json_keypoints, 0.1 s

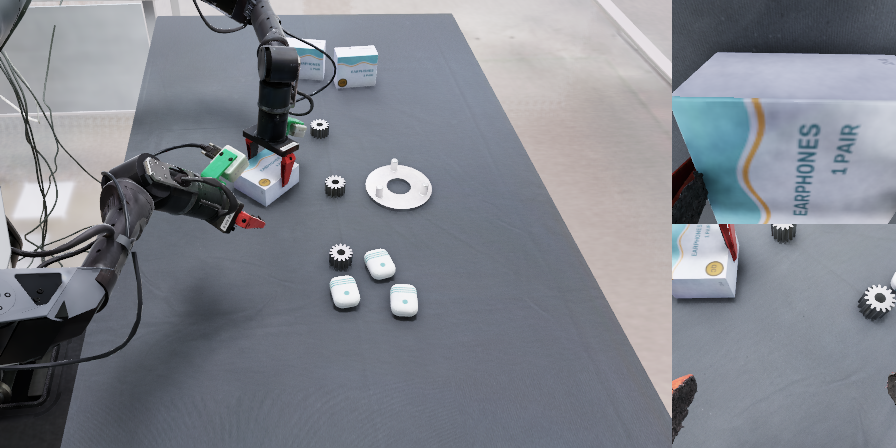R 327 -210 144, 51 49 -71, 69 -73 0, 99. L 387 16 34, -12 -12 -99, 69 -73 0, 88. Camera 369 -921 820, 12 70 -71, 99 -14 4
{"right": {"points": [265.2, -268.1, 229.3, 285.6, -166.4, 144.4, 367.8, -253.0, 144.3]}, "left": {"points": [401.0, 30.0, 152.3, 424.0, -23.6, 34.3, 349.4, 54.9, 33.8]}}

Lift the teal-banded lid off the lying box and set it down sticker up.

{"right": {"points": [265.2, -268.0, 229.3, 285.6, -166.3, 144.5, 367.8, -252.8, 144.4]}, "left": {"points": [401.0, 30.0, 152.3, 421.7, -21.2, 34.3, 351.6, 52.6, 33.8]}}
